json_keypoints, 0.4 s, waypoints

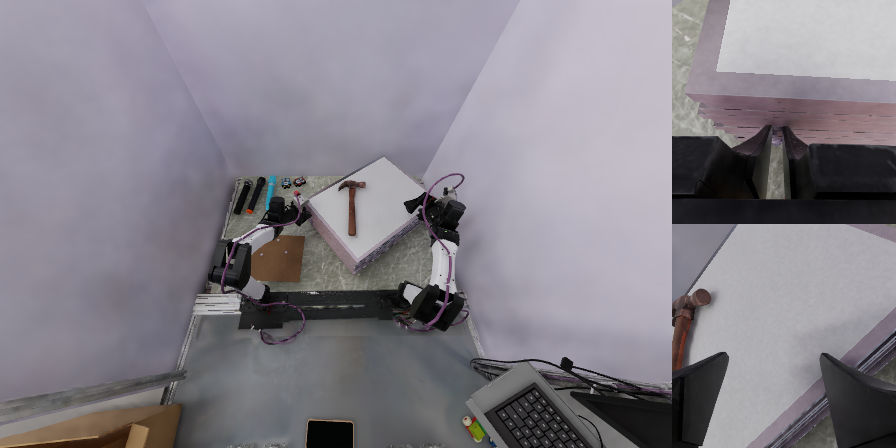R 341 -351 252, 93 15 -33, -4 -85 -52, 87. L 381 115 132, 56 -74 -37, -79 -61 2, 10. Camera -170 18 977, 51 -3 -86, -2 -100 3
{"right": {"points": [229.6, -369.3, 291.1, 343.6, -305.3, 279.8, 339.4, -396.2, 224.3]}, "left": {"points": [313.4, 203.8, 176.5, 368.8, 105.6, 132.7, 392.6, 123.8, 132.1]}}

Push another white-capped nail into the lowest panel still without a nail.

{"right": {"points": [229.6, -369.4, 291.3, 343.7, -305.2, 280.0, 339.5, -396.2, 224.6]}, "left": {"points": [316.3, 199.3, 175.7, 366.5, 96.4, 133.2, 402.4, 123.8, 133.2]}}
